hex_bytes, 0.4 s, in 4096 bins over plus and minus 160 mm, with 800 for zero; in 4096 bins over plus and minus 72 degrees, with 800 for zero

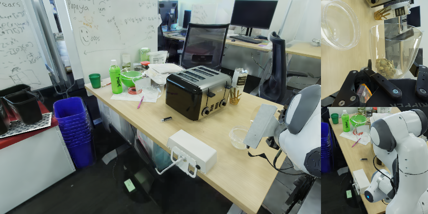R 423 369 488, 36 38 85, 30 -91 28, 77. Camera 512, 1 54 84, 100 -1 0

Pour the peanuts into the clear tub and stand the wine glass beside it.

80A8017FB800800800953
